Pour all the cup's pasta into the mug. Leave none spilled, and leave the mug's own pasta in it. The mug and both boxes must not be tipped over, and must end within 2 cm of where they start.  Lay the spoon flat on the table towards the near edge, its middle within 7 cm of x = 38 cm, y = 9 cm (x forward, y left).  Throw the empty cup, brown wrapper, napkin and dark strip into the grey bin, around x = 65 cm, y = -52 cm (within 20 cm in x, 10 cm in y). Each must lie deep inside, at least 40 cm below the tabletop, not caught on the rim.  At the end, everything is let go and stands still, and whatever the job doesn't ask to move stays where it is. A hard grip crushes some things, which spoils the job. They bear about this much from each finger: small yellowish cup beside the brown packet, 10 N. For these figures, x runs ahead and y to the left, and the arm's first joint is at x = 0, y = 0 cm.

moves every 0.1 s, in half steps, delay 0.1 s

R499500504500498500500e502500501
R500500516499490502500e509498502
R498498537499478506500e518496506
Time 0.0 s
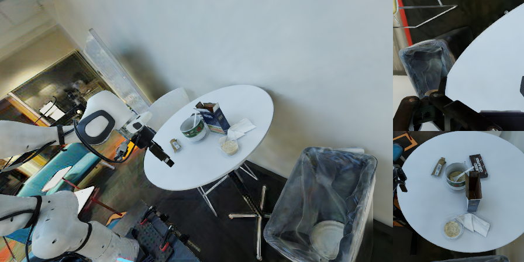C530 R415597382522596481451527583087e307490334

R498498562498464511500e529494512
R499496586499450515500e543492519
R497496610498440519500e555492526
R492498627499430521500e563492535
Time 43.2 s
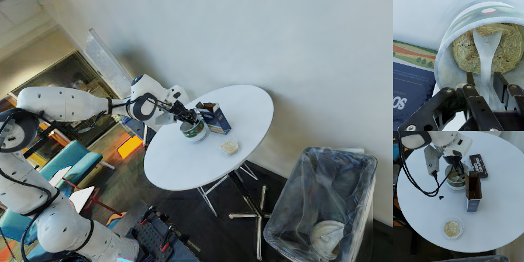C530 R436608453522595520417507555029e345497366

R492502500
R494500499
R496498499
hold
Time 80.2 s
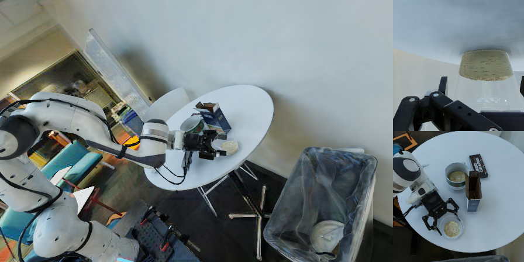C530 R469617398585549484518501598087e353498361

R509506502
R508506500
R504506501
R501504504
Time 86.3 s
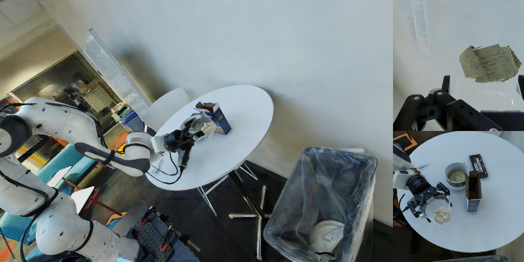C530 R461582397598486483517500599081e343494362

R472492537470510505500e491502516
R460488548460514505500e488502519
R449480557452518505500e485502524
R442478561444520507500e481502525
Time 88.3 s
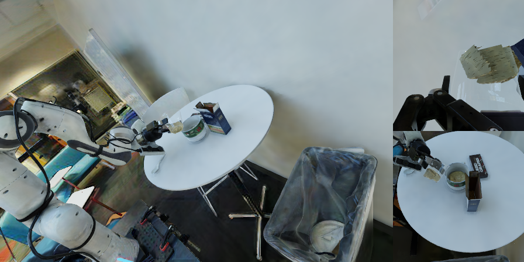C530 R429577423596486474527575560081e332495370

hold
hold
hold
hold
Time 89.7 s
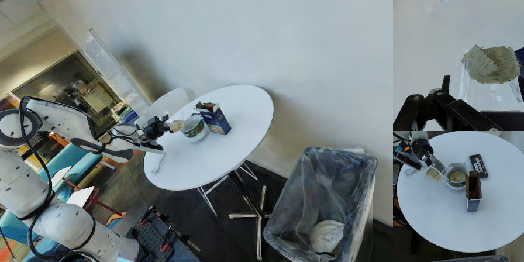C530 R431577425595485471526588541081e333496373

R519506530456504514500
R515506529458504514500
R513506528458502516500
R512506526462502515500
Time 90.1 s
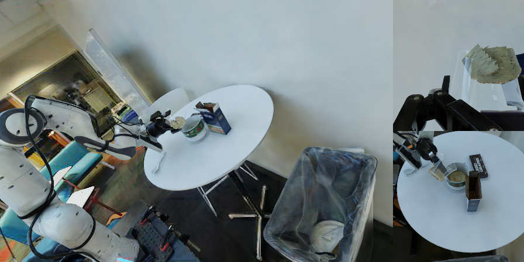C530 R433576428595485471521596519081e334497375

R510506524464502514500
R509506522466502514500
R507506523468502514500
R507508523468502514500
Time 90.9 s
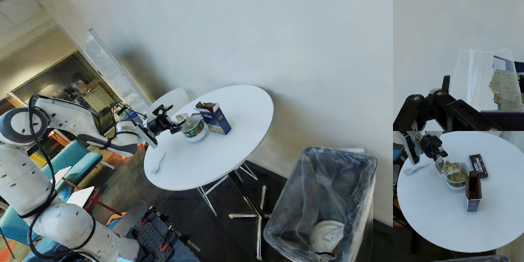C530 R434576433595484472512598485081e335498377

R503510520472502513500
R502510518478502511500
R504512516484502510500
R503512512491500506500
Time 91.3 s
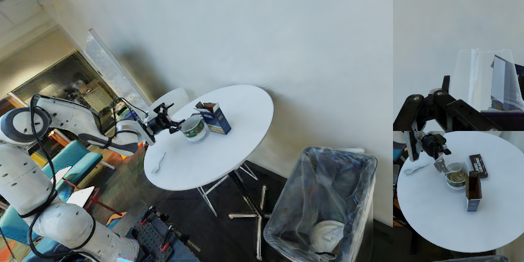C530 R434575435595485472507596472081e335499378

R504512509495500505500
R503510505
R503510505
R503508505
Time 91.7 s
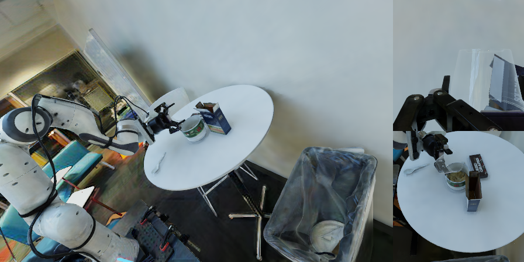C530 R434576435595485472506595469081e335499379

R501508504
R503506503
R502504501
hold
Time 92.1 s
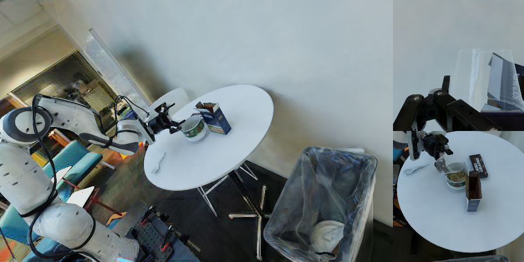C530 R434577436595486473505595469081e335499379

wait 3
R503498487508500498500
R503494479515502494500
R506488462526502490500
R506482447538502485500
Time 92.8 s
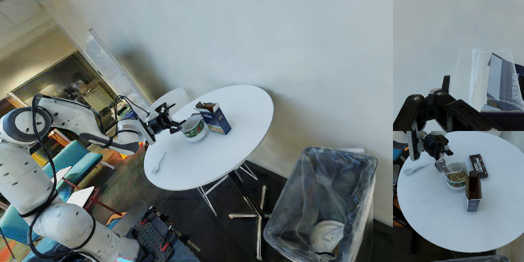C530 R435577435595486471506596473081e336499379

R507476433545502481500
R505470423550504478500
R503468417552504478500
R503468417554502477500
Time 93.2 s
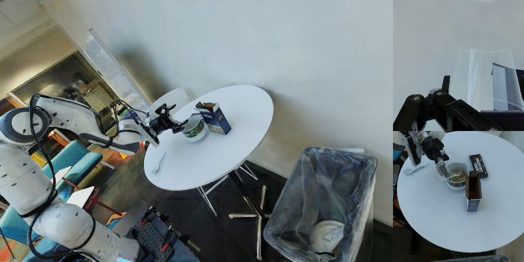C530 R438575427593486466513599494081e336498377

R506470419554502475500
R508472418554502475500
R511474422554502475500
R513476423552502476500
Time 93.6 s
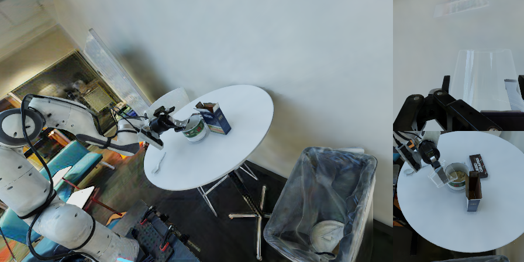C530 R441573418591486460523596518081e336497373

R522478419545504479500
R533480412537504481500
R534484418529502485500
R543488420522500487500
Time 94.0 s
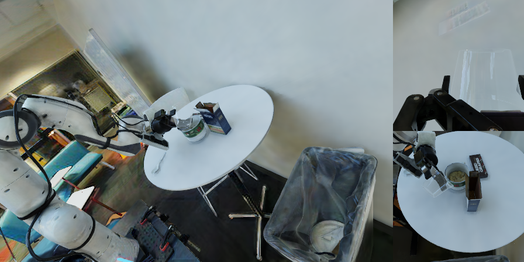C530 R446570407587486453532588534081e337496370

R550490425518498488500
R557492425516498488500
R541494445512496491500
R546496448512496491500
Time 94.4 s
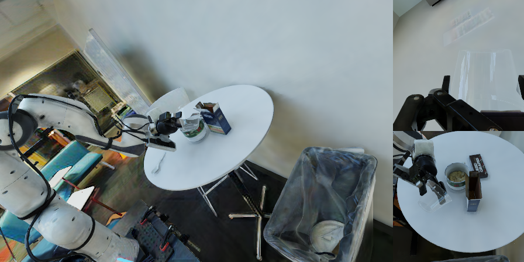C530 R455570396585486450537584539081e339495367

R551500453512498491500
R564500448514498491500
R555500461510498491500
R561504461510498490500
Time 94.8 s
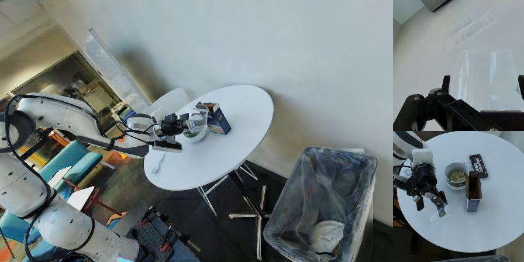C530 R463570388584487447539581542081e342496366

R568508464510498490500
R577510460512500489500
R565510469508498490500
R568508466508498490500
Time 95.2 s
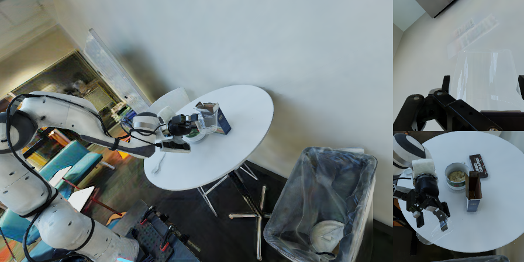C530 R471571381582487445543578545081e345497367

R570510465510498490500
R579510459511500487500
R565508469510498490500
R568510468508498490500
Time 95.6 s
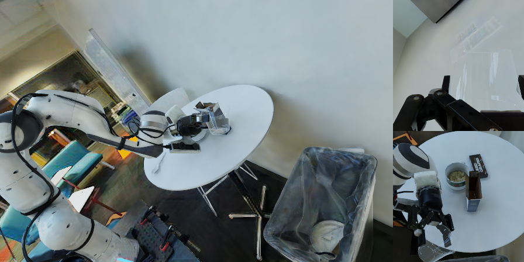C530 R481571374581487442546575547081e350499368

R572510467510498490500
R581512459509500488500
R567510468508498490500
R570512467508498490500
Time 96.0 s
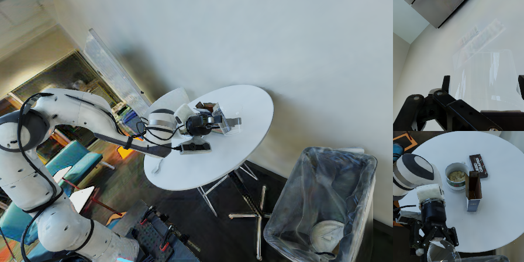C530 R490573367579487440550571549081e355502369

R574514466510498490500
R581514461510500490500
R567510470508500490500
R564520473512498497500
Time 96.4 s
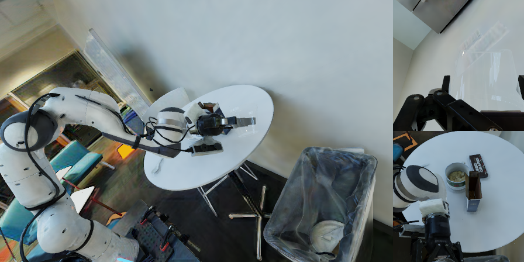C530 R499574361577488437553568551081e361506370

R563530477519498502500
R551530482526498515500
R538526485532498523500
R526520490534498531500
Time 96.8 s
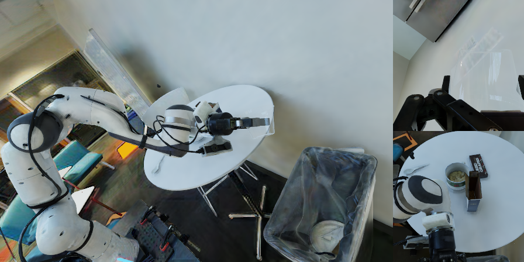C530 R507578357578499437549565559081e364507369

R515514494533498537500
R509510496532498540500
R503510497532498540500
R501512498532496540500
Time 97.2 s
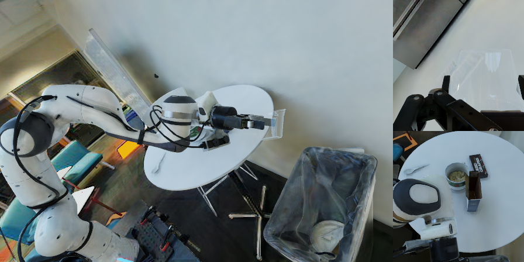C530 R510581356575524439537561570081e365506364

R501518498532496542500
R501520498532496542500
R501522498532496540500
R502524500532496540500
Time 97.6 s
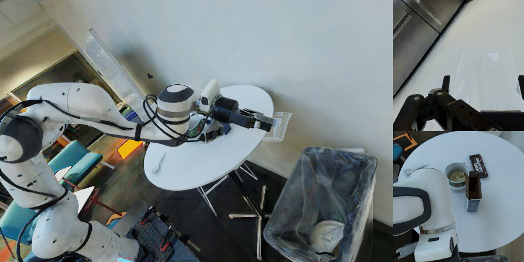C530 R512584355568550446525554581081e365504359

R502526500532496540500
R500528500530496540500
R502530500530494540500
R504534501530494542500
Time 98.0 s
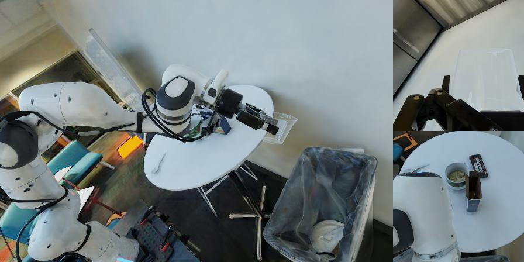C530 R512586355557571458514542590081e367505355

R506538501530496542500
R506540499531496544500
R507542503529498545500
R507542504529496545500
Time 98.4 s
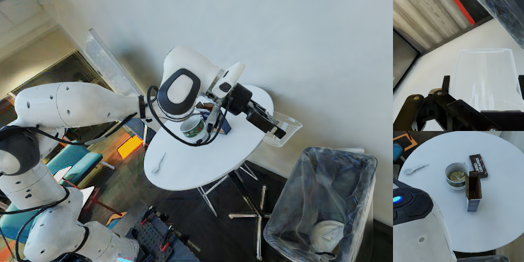C530 R513588354542586473506528596081e371507350

R508542506529496545500
R506536507522496534500
R506536507522498534500
R502536510523498536500
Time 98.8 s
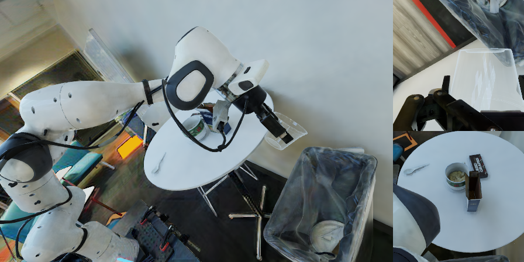C530 R514591353528595485501515599081e378513347

R500530510519498530500
R504528509519498528500
R502528508519498528500
R500526510516498525500
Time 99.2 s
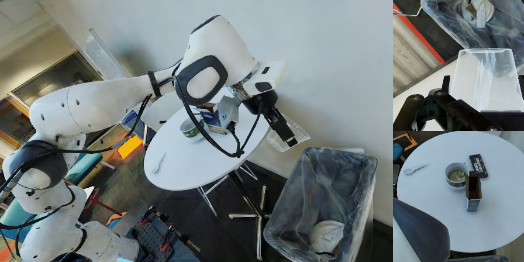C530 R515594353516599494500506600081e384520345

R500522508513498520500
R498520509507498515500
R494516510505498511500
R490514510504498509500
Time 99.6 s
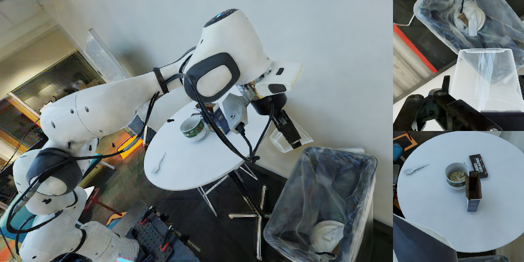C530 R516595353511599499499501600081e389526344

R488512511502498510500
R489510507502500508500
R493508504
R496504501
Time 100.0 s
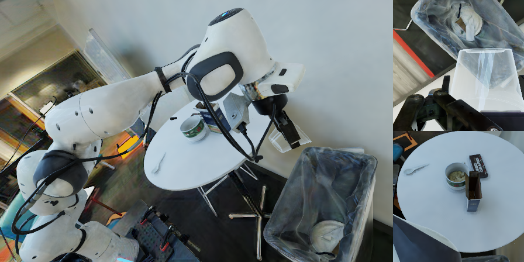C530 R515596354507600500498500600081e390528344

hold
hold
hold
hold
R498500499500500500506
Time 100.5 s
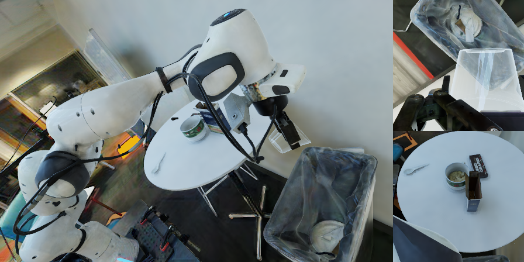C530 R515597354507600500498500600081e390528344

R498500499500500500506
R498500499500500500505
hold
hold
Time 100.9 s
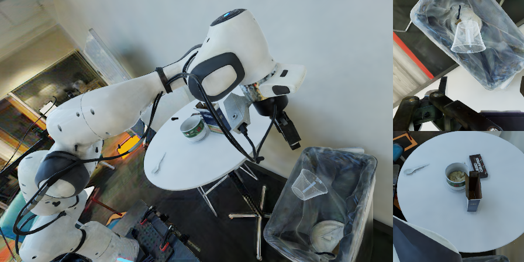C530 R515597354507600500498500600087e390528344

hold
hold
hold
hold
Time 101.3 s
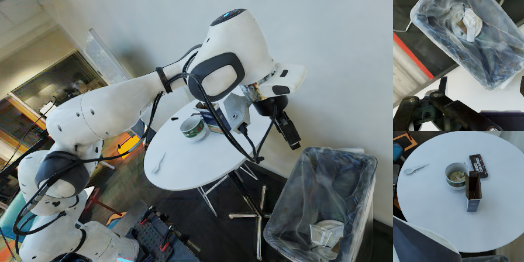C530 R515597354507600500498500600087e390528344

hold
hold
hold
hold
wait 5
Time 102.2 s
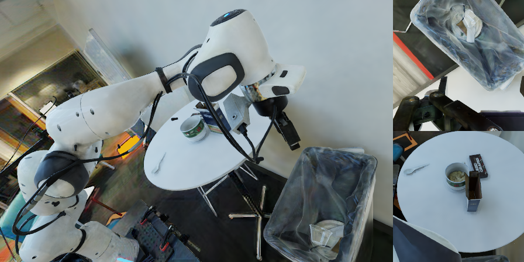C530 R515597354506600500498500600087e390528344

hold
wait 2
R489498515503496503500e497496503
R450488551514488515500e488482511
R398470602530476530500e475466518
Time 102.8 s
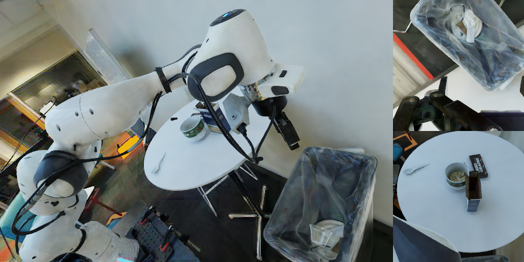C530 R513597356505600503497497600087e389526344

R347444644545464543500e463448527
R320416663554456545500e454438531
R326404653552454539500e449438530
R363418610541462527500e458450522
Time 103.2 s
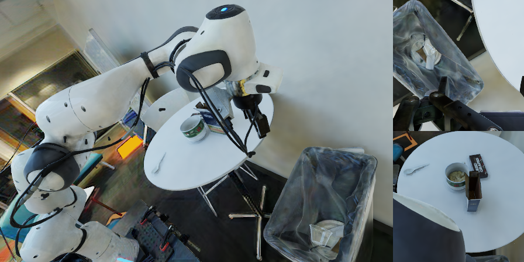C530 R491587380481594528482469593087e385521346

R415452559524476515500e472468513
R455482521510488508500
R480500503503494505500
R489504498
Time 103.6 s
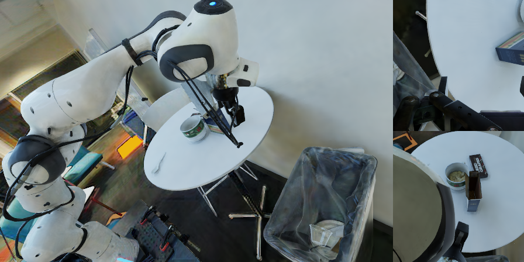C530 R482581387473590536476458587087e381517348

R491502498
R494500499
hold
hold
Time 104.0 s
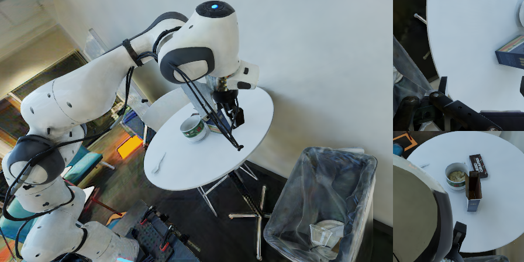C530 R481581387472589536476457587087e381516348

hold
R502498501
R504498499
R506498499
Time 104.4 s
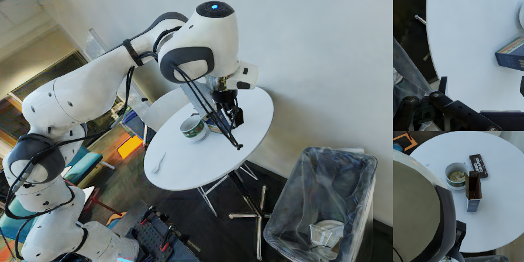C530 R480582387471589535475458587087e381516349

R504498499
R504500501
hold
R502502501
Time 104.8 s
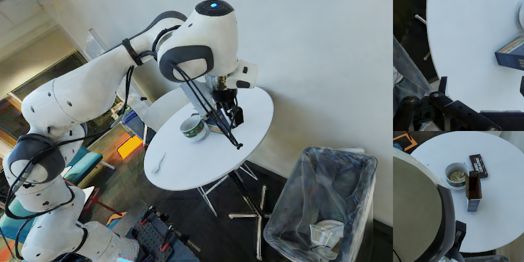C530 R480581387472589535475458587087e381517349

R502502501
R502504501
R502504501
R502502501
R502502501
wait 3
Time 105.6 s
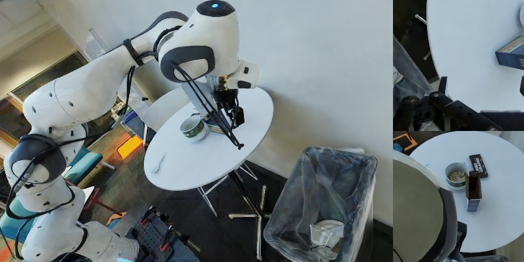C530 R481582387472589535475458587087e382517349

hold
hold
hold
hold
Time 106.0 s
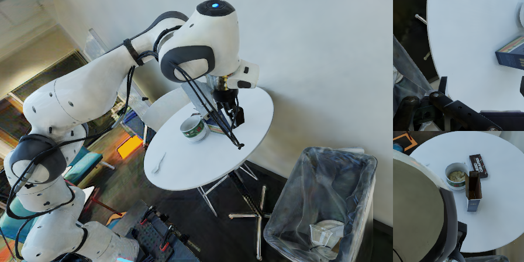C530 R481581387472589535475458587087e382517349

done
